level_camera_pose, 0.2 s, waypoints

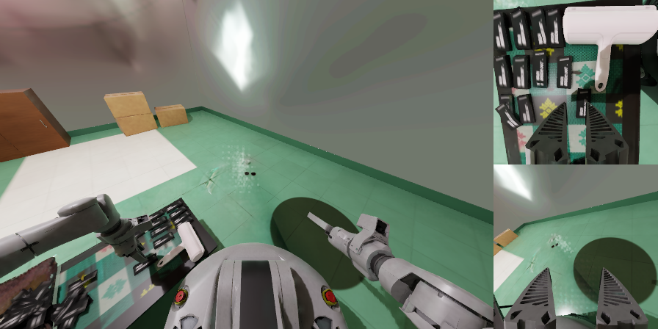R 307 511 302, 2 62 78, 86 39 -33, 119. L -464 684 260, -3 100 2, 66 4 -75, 46. Base. Camera 733, 0 59 81, 100 0 0
R577628326502562578586539467119 L384671315497600502566504425046 B500500500

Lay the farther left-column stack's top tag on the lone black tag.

L378669319495600503571506429048
